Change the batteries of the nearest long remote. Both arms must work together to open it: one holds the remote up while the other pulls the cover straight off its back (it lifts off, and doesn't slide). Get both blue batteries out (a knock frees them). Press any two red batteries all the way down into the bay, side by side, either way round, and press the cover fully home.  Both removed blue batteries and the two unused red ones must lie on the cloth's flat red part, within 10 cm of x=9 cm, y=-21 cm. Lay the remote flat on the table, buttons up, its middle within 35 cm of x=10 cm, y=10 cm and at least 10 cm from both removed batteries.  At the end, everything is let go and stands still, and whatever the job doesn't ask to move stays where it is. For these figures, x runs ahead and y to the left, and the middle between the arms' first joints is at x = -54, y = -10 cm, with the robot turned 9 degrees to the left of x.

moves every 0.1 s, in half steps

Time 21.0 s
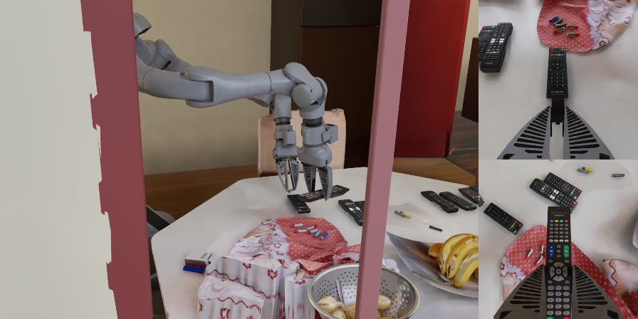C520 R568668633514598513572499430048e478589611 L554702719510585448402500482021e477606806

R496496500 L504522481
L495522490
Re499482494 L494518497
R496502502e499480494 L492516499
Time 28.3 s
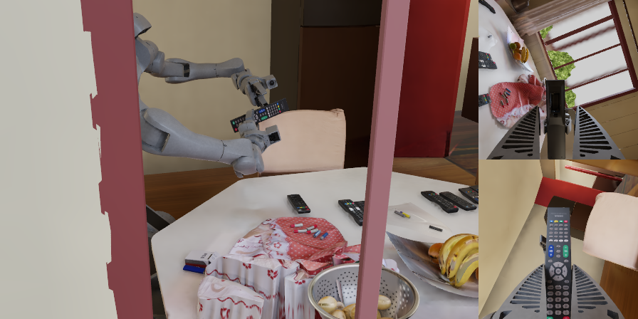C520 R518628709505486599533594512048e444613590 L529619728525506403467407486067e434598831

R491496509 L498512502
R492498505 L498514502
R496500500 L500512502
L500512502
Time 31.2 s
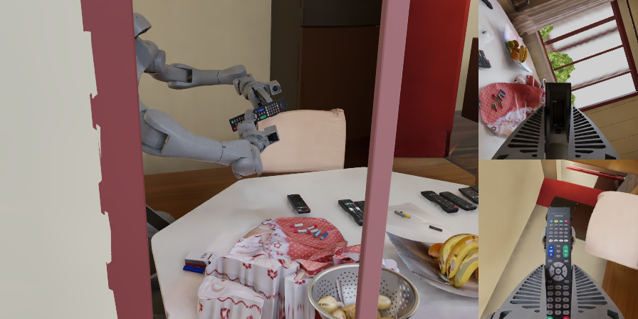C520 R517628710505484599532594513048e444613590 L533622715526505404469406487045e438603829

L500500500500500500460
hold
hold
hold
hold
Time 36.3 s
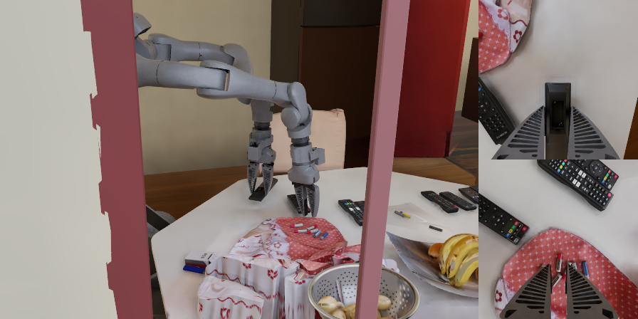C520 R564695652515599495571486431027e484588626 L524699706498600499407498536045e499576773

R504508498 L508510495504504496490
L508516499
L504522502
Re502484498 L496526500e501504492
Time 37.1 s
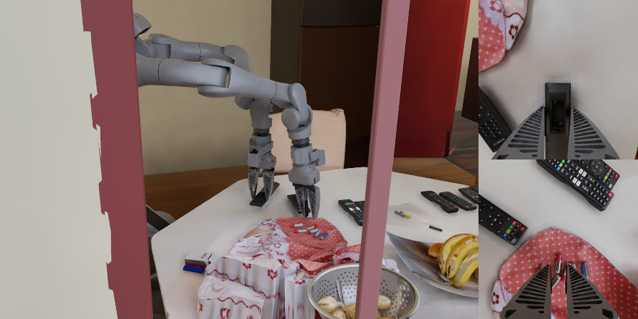C520 R564695652515599494571485431027e485587628 L525704705500600500407500537045e500577770

L500512498
Re502484496 L496514498
Re502482496 L494514501
R508492501 L494510501
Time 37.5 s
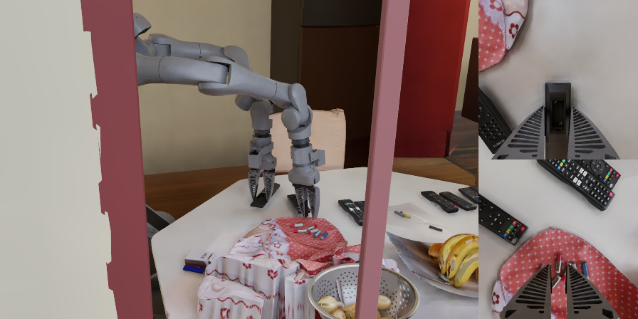C520 R564696652514599494571485431027e485585628 L525705705500600500407500537045e500578770

L496508500
L496508500
L494506501
L494506499
L496504498
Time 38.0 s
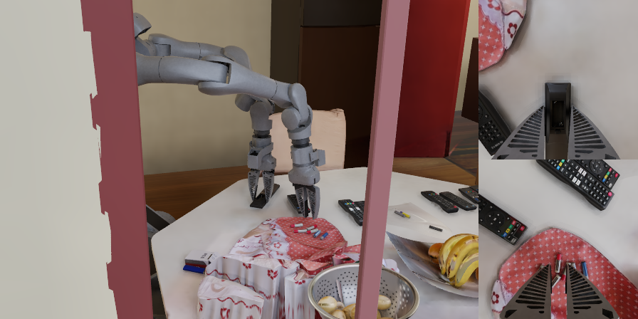C520 R564695652515599494571485431027e485585628 L525705705500600500407500537045e500578770

hold
hold
hold
hold
R506516503506508495494 L500500500500500500518
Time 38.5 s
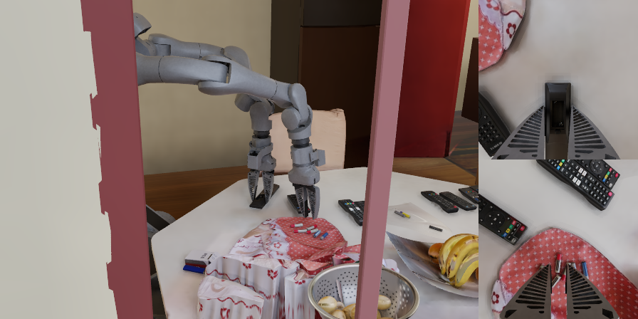C520 R565695652516599494570485430026e485585628 L525706705500600500407500537045e500578770

R515530509509516491494 L500500500500500500518
R509546505507514493500 L500486500500500500519
R504554502504510498500 L500470500500500500507
R500540502 L515446507494494501500
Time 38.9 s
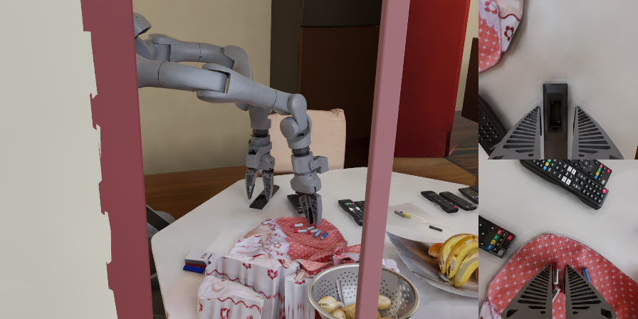C520 R568702652520598496563484424021e484591627 L524703705499600499407499537062e499577771

R497524506 L531426511488488499500
R498512504 L528438513490488499500
R498510502 L536464518484482502471
R498508500 L549482523476474502471
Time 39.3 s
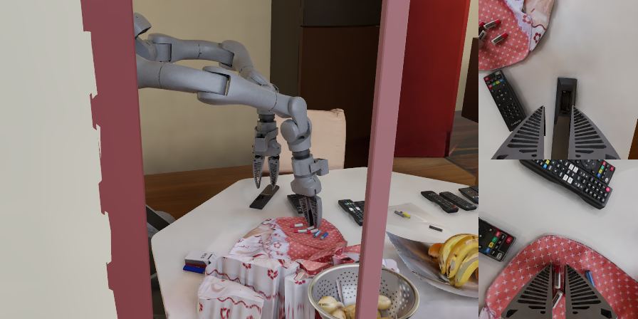C520 R568704653520598497563485424021e484592628 L531693707500599488404503527039e497574782

R496508498500498500493 L552500533472470503487
R496506498500498500493 L544512536472470505500
R498506496500500500491 L544514536475472507500
R498504498500500500495 L544514534475472507500
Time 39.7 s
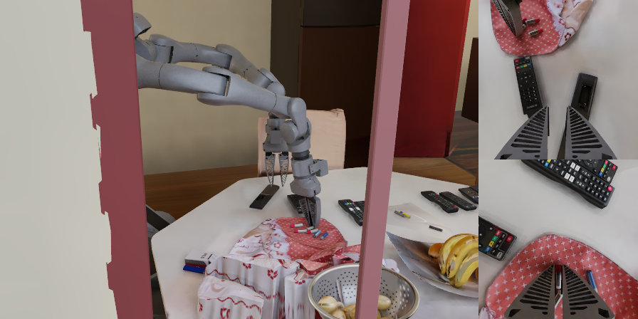C520 R568705653520598497563485424010e484592628 L542694712502595469400505507032e490579797

L545512531472470505500
L545514531472470505500
R490472505 L544514534474472505500
R483444510502498500500 L542514532476474504500
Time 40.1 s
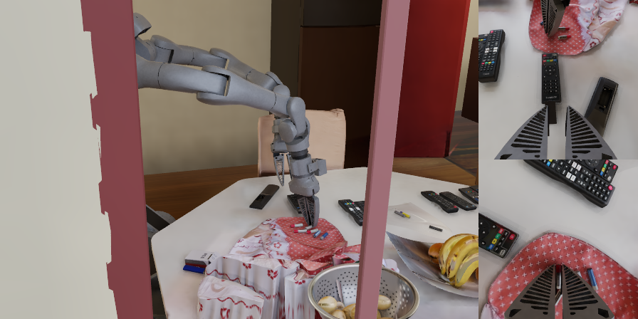C520 R567704653520598497564485424009e484592627 L551695717507589454401503489032e485584805

R489448507 L526510521484482504500
R480460522504494500500 L509506509494492503500
R464464544508488499500
R466468544508488499500
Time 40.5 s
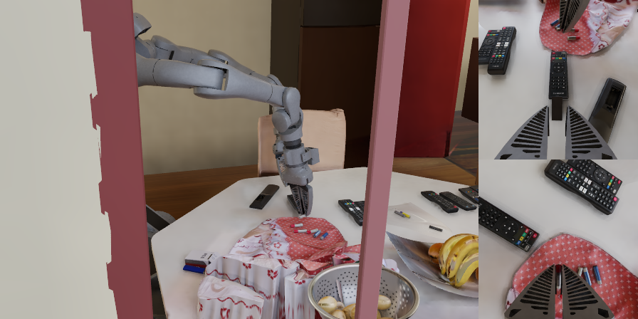C520 R561696658520598501567487427009e482586620 L554697720510586450402501482032e483586807

R467478546508488499500e491474473
R462484558510486499500e489478473
R462486556510486497500
R462488556512486497500
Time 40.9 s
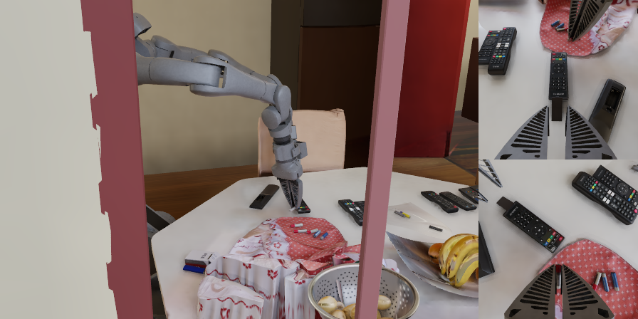C520 R552694670520598509575491434009e480583615 L554696720510586449402500482032e483586807

R460486562512484499500
R462486558510484499500
R462486558510484497500
R460488560512484497500
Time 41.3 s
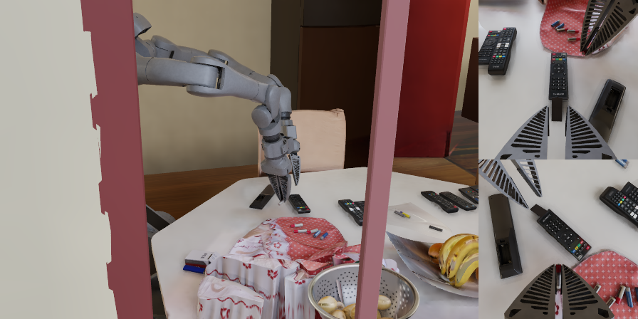C520 R543693681519596518582495443009e478583611 L554696720510585449402500481032e483586807

R462488558512484499500
R462488558510484499500e493514491
R458488561510484499500e493518493
R449500554508486501500
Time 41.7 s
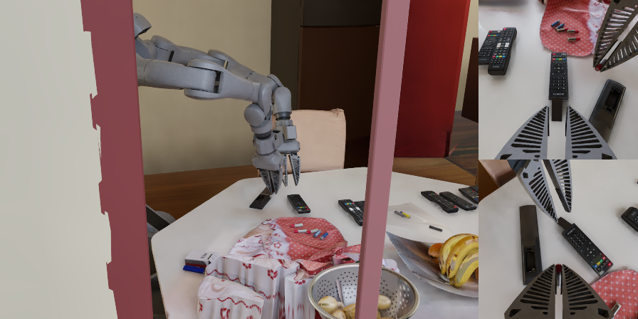C520 R536690693518595527588498452009e477585609 L554696720510585449402500481032e483586807

R453498553510486499500
R461494552510486499500
R466494544508488499500
R474494537506490499500
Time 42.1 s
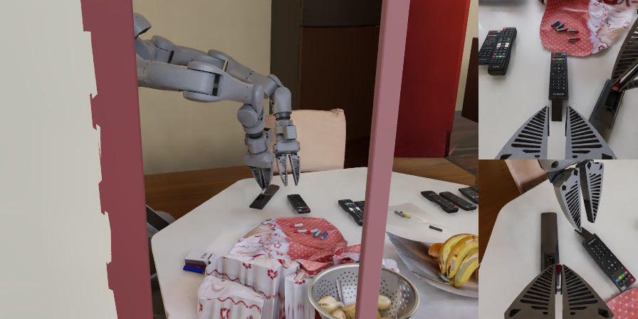C520 R528690702516593534592499460009e476586608 L554696720510585449402500481032e483586807

R481496526504494500500
R488506519504496500500
R490512515504496500500
R487514513
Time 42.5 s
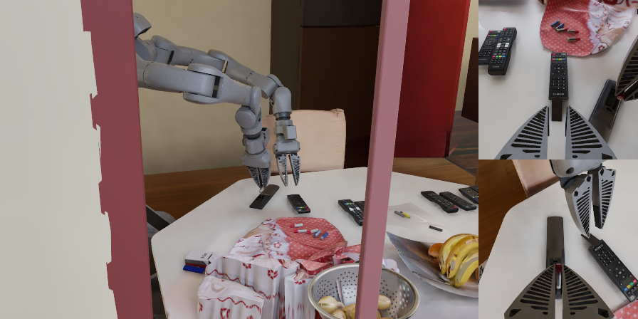C520 R527691706515592536593499462009e476587608 L554696720510585449402500481032e483586807

R487516509502496502500
R491514507e498518502
R492510505e498516502
R492510505
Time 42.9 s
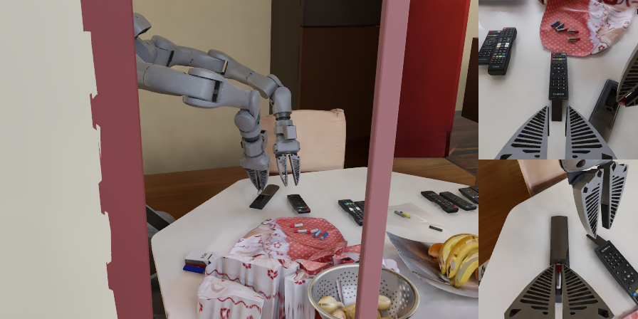C520 R525694707514592537593500464009e476590609 L554696720510585449402500481032e483586807

R494510505
R496508504
R498504504
hold
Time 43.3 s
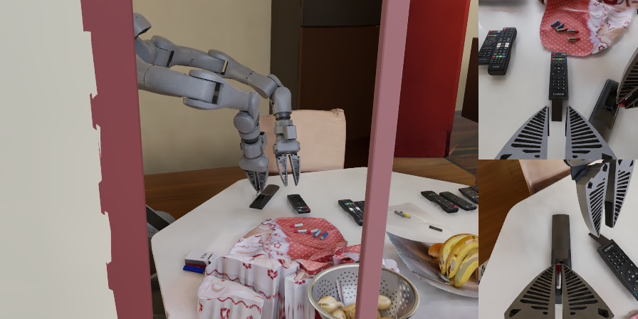C520 R524695707514592537593500464009e476591609 L554696720510585449402500481032e483586807

hold
hold
R502510502500498500500
R502520500498498502500
R498524498
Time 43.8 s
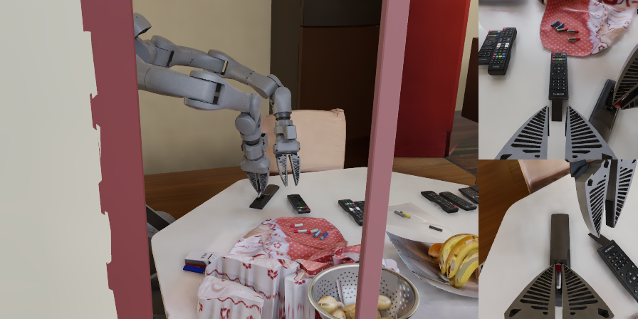C520 R525697708514592537594500465009e476592610 L554696720510585449402500481032e483586807

R496520498
R494514497
R496508496
R495504492
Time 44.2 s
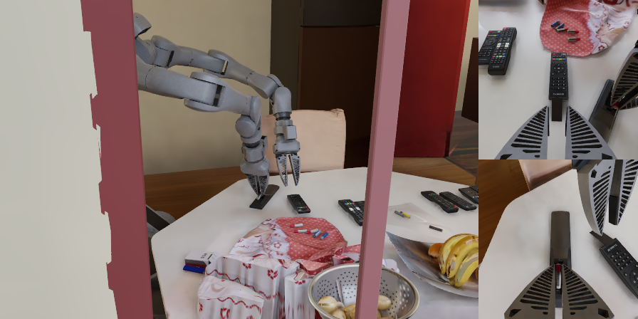C520 R525699707513592537594500465009e476593610 L554696720510585449402500481032e483586807

R493502489
R493502493500500500508
R496502496500500500508
R498502498500500500505
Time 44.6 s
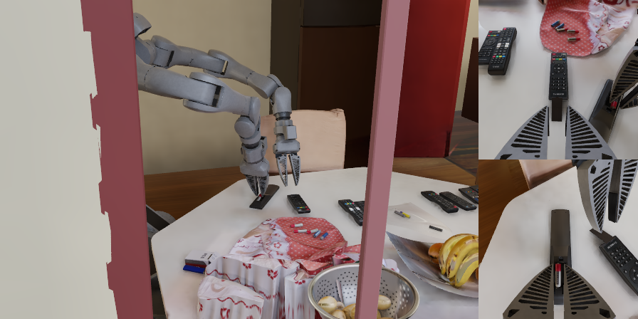C520 R525699706513592537593501464015e475593609 L554696720510585449402500481032e483586807

hold
hold
hold
R503468492498504500500
R509436485496508500500
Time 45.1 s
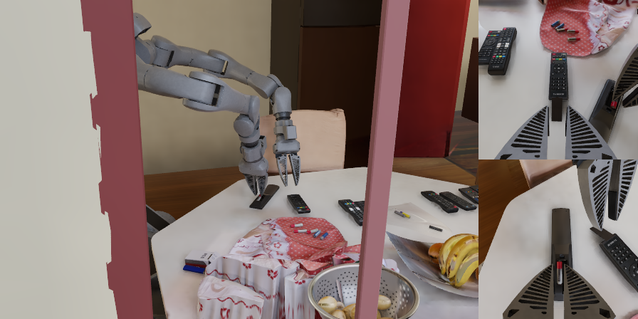C520 R524696705513592536593501463015e475592609 L554696720510585449402500481032e483586807

R527442465492520503513
R537470446488530503513e502496502
R542492439488534503507e503510506
R530508439489534507500
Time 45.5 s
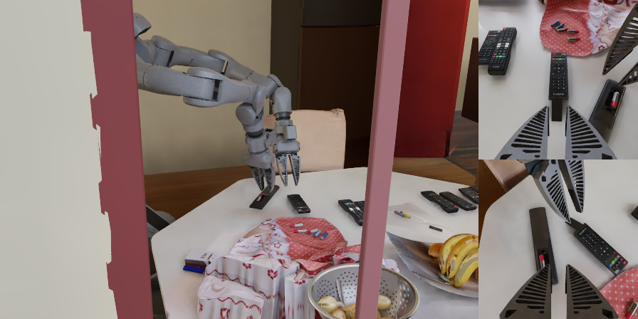C520 R531691695518595526583500444027e476589609 L554696719510585449402500481032e483586807

R530508441489536507500
R534504444489534507500
R534506444489534507500
R534506444488534505500
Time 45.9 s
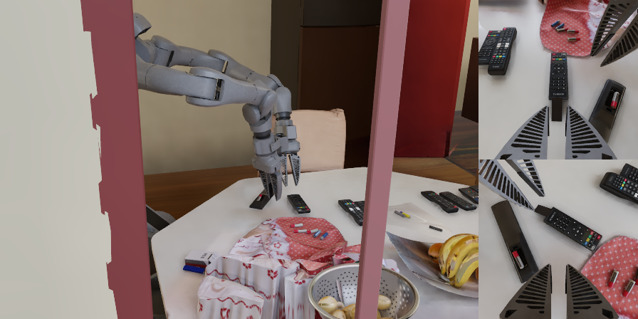C520 R536693684518597515568499427027e478590612 L554696719510585449402500481032e483586807

R536502444488534505500
R539500446488534505500
R541500446488534503500
R539500446488534503500
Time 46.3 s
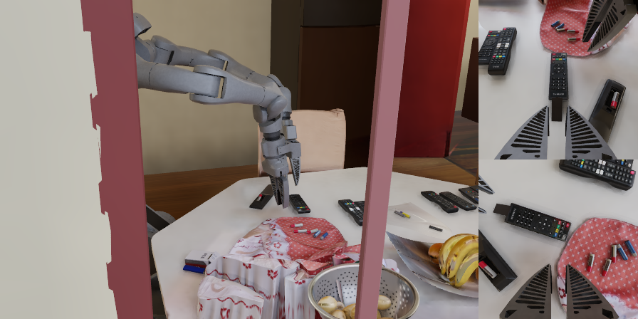C520 R543695670515599500546493411027e480589616 L554696719510585449402500481032e483586807

R535500450490532503500
R532500460492528503500
R527498469494522503500
R516498484496512502500e510480517
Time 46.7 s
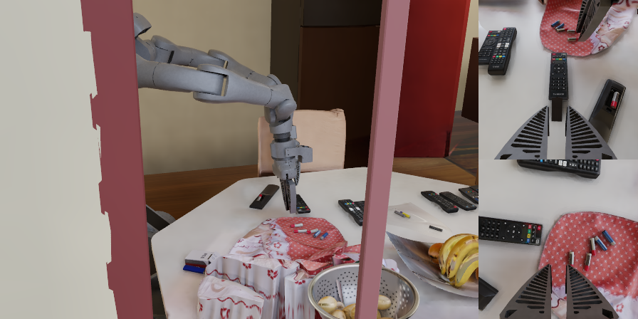C520 R548696662512599492530489405027e482589621 L554696719510585449402500481032e483586807

R509500487498510502500e510476515
R519488492498510498500
R519490490498510498500
R513496491498510500500
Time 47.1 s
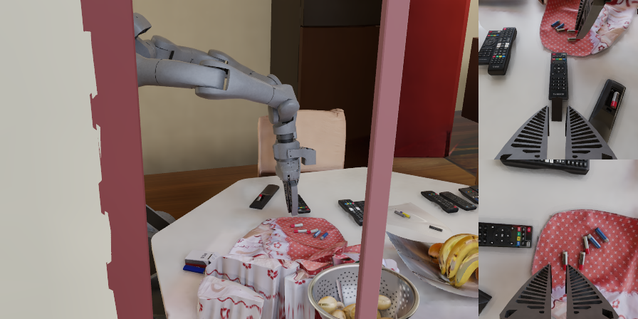C520 R551695659511599489523487404027e483587623 L554696719510585449402500481032e483586807

R509498491498508502500e508484515
R505500493498506502500e508482515
R516488500500506498500
R514492499500506498500
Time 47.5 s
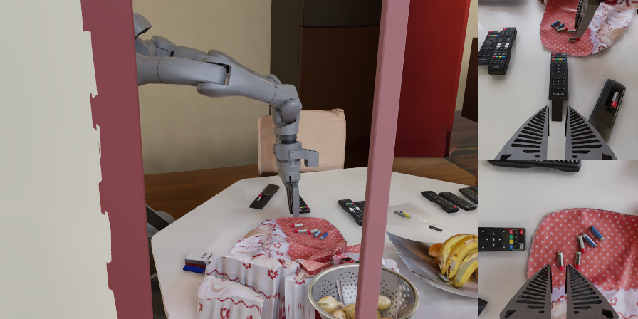C520 R552696657509599487519485403027e484585626 L554696719510585449402500481032e483586807

R510496495500506500500
R504496500
Re503488506
R496500502e503488506
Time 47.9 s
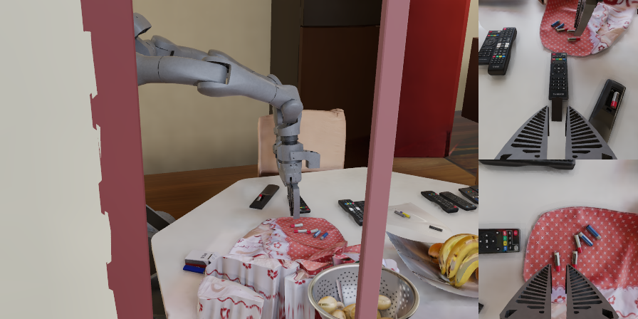C520 R552696655508599486517485403027e485585626 L554696719510585449402500481032e483586807

R507492509
R505494508
R502496504
hold
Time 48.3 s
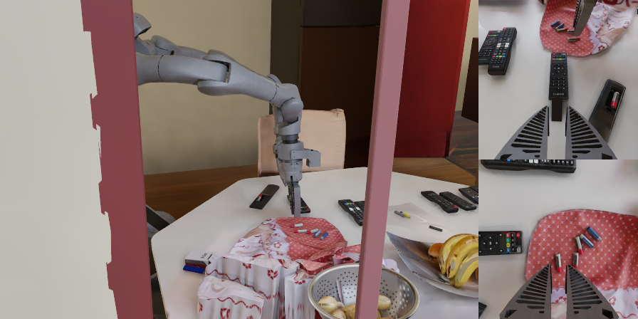C520 R552696656509599487517485403027e485584627 L554696719510585449402500481032e483586807

hold
hold
hold
R508518499500494500495
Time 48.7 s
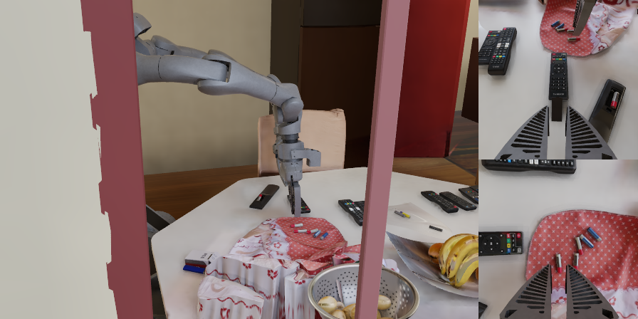C520 R553696656509599487517486403026e485585627 L554696719510585449402500481032e483586807

R518536498498486500495
R508548495498488502500
R498548498500494502500
R495536494
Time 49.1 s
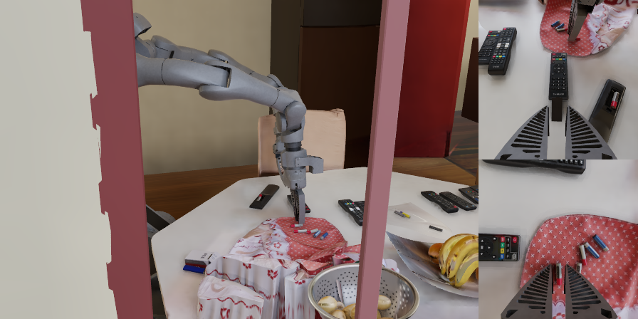C520 R556703656510599488523486404022e485589631 L554696719510585449402500481032e483586807

R495524494
R498514496
R500510496
R500508496498500500493
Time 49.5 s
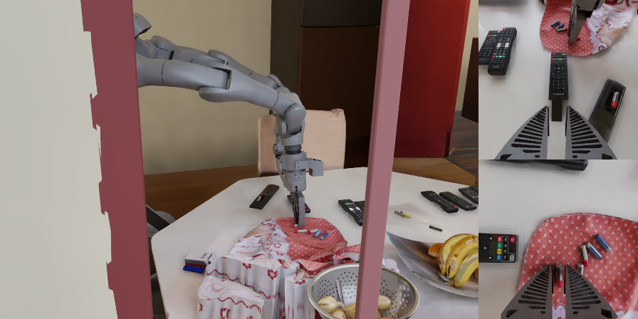C520 R556704656510599488523486404020e485590632 L554696719510585449402500481032e483586807

R498508496498500500493
R496506496
R496506496
R496504496
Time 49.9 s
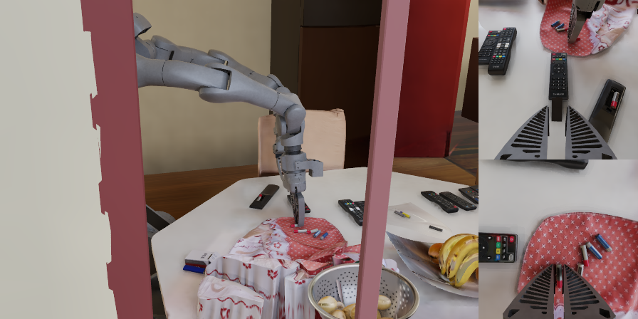C520 R556705656510599487524485404015e485591632 L554696719510585449402500481032e483586807

R498504498
R500502498500500500494
R500500500500500500494
hold
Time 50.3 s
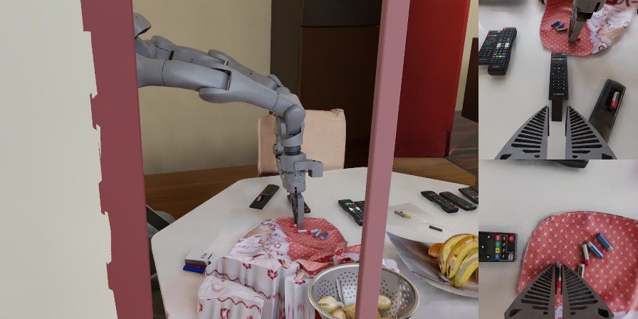C520 R556705656510599487524485404009e485591632 L554696719510585449402500481032e483586807

hold
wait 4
R495468509500498500500
R488436519502494500500
R484432542508482497500
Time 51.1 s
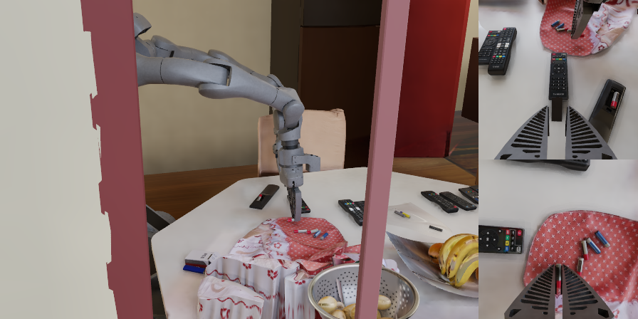C520 R553699658510599488528486405009e485586629 L554696719510585449402500481032e483586807

R480448554510474495500
R484468542508480497500
R485478546510478497500
R476484559512470495500e489496469
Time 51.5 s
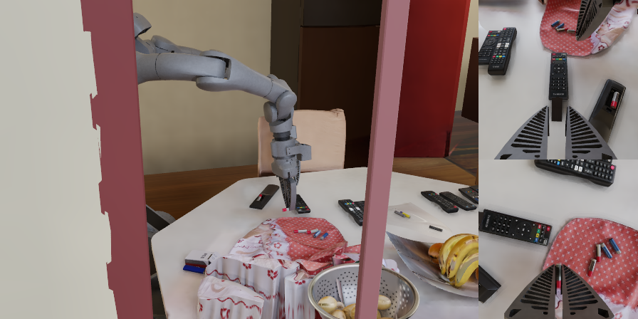C520 R549694667514599496544490411009e484581623 L554696719510585449402500481032e483586807

R467486568514466495500e489502467
R460494564514466497500
R461494566514464497500
R463492568514464497500
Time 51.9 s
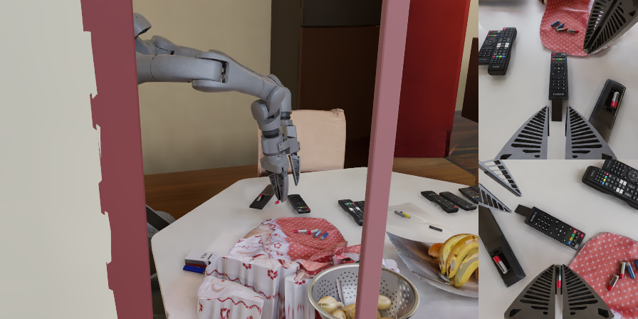C520 R542692680517598508565495424009e482581617 L554696719510585449402500481032e483586807

R463490568512466497500
R463490568512466497500
R463490570514464497500
R463490566514466497500e495514490
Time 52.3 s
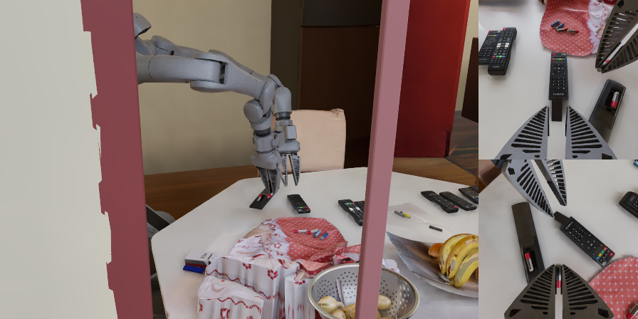C520 R535691694516597520582498443009e481581615 L554696719510585449402500481032e483586807

R476492543508480499500e498514496
R475498533506484501500
R476496537506480499500
R476494541508480497500
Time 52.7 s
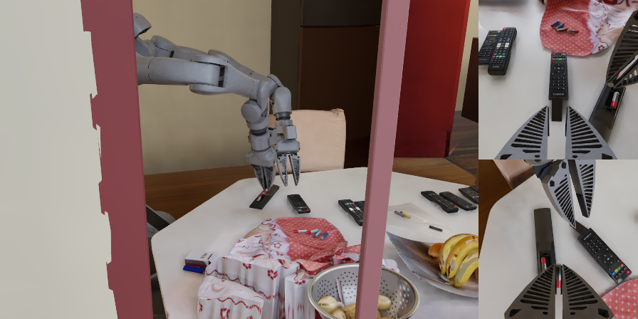C520 R530690701514595527589500455009e480582615 L554696719510585449402500481032e483586807

R485494530506486497500
R488506519504490500500
R491514515502492500500
R489516513
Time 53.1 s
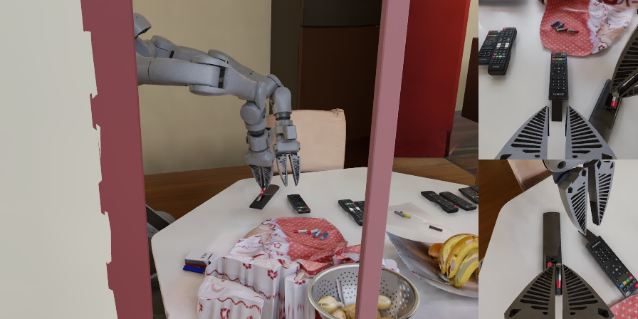C520 R528691705513595530592500461009e480583615 L554696719510585449402500481032e483586807

R493512511502496500500
R497512506
R495510509502496502500
R493510509
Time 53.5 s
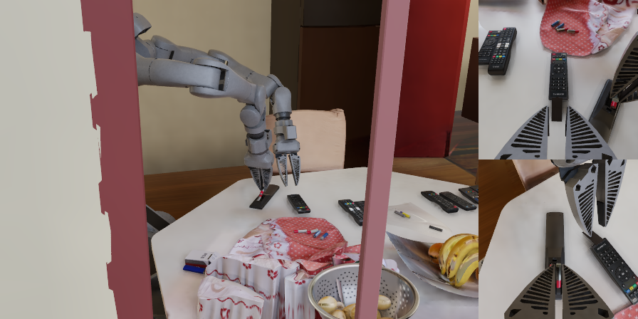C520 R528694706512594531593500464009e480584615 L554696719510585449402500481032e483586807

R495510509502496500500
R496508504
R496504502
R498500502
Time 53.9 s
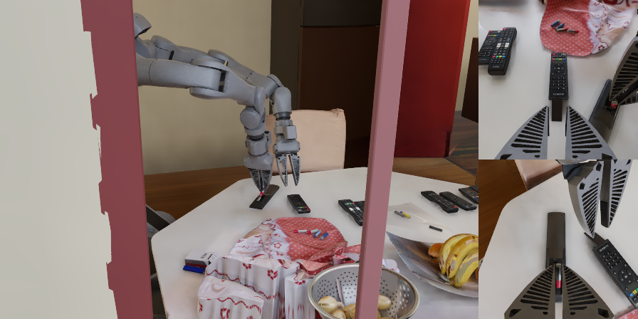C520 R527695707512594532594500465009e480585615 L554696719510585449402500481032e483586807

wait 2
R496510500
R496522500
R498524498
R500518500
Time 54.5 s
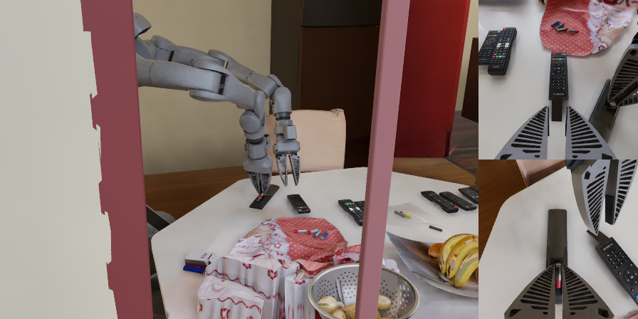C520 R527698707511594532594501465009e480587615 L554696719510585449402500481032e483586807

R500510498
R500504498
R499502494
R497500490
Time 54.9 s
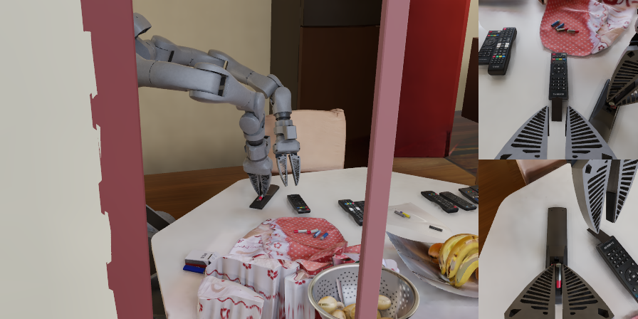C520 R526699706511594532594501465009e480588615 L554696719510585449402500481032e483586807

R497500494500500500508
R502498498500500500508
R502498500500500500506
hold
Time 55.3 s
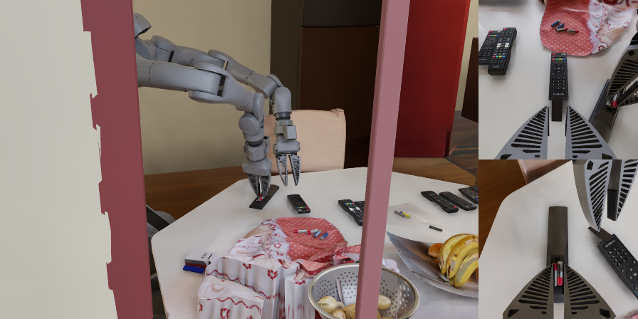C520 R526699705511594532594501465016e479587614 L554696719510585449402500481032e483586807

hold
R504498498
R502490498488500503512
R500482498477500508512
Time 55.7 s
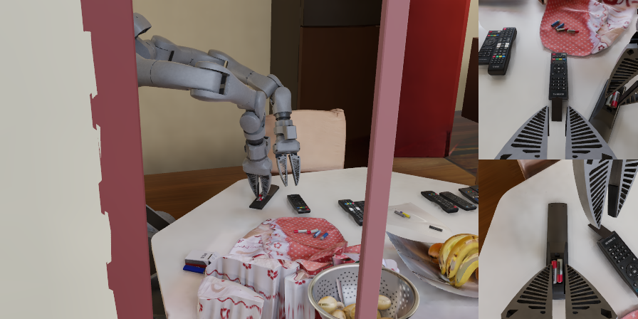C520 R526699704509596527593501464024e481586619 L554696719510585449402500481032e483586807

R499482506471498509507
R499490506469498509500
R495494509469498511500
R495492509469498513500
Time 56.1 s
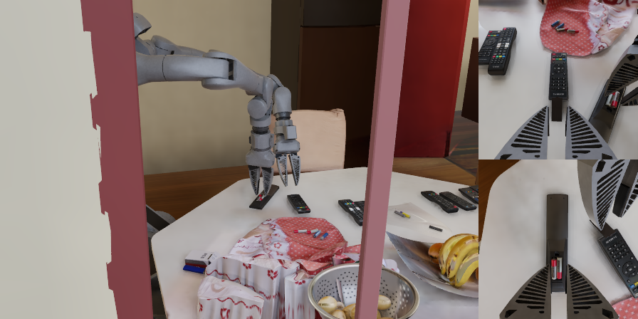C520 R525698705500600505593501465027e487583638 L554696719510585449402500481032e483586807

R495494507483500508500
R501496506494500499500
hold
R494498505
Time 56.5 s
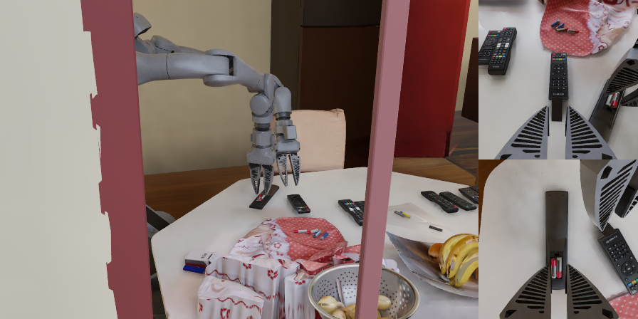C520 R526697705500600500593500464027e488583647 L554696719510585449402500481032e483586807

R494498505
R494498505e500490504
R496498502
R502496502
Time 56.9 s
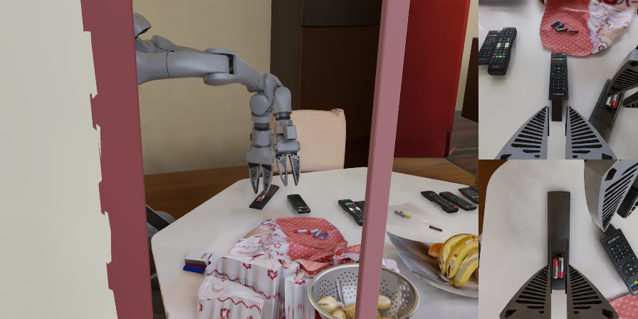C520 R525697705499600500593500465027e488582647 L554696719510585449402500481032e483586807

hold
hold
hold
hold
